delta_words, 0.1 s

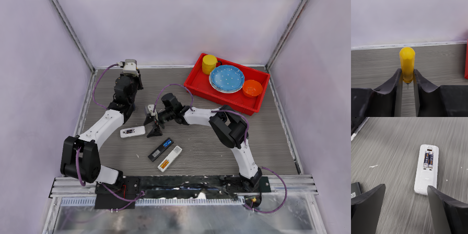R -159 869 422, -90 29 -32, -33 -1 94, 67. L -195 688 623, 6 8 100, 100 1 -6, 15. Camera 953, -2 87 49, 100 2 0

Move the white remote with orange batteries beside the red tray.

R right 45 up 10 near 35 tipaway 4 ccw 9 tipright 4 open 1 L right 0 tipaway 0 close 15
